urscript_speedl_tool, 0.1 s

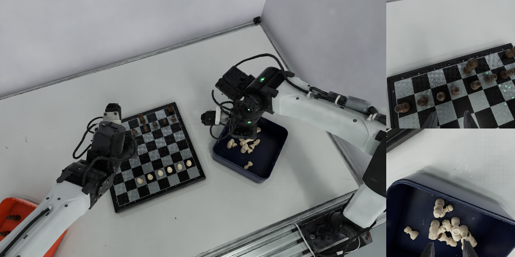R 126 669 274, -9 100 2, 11 -1 99, 29. L -200 668 259, -2 71 70, 100 -3 5, 26. Camera 771, 0 92 39, 100 0 0

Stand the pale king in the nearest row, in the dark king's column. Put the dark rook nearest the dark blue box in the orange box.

speedl(in_tool([-0.040, 0.022, -0.005, 0.01, 0.01, -0.28]), a=5) # right
rq_move(174) # right
speedl(in_tool([0.039, 0.082, 0.053, -0.14, 0.05, 0.19]), a=5) # left
rq_move(183) # left
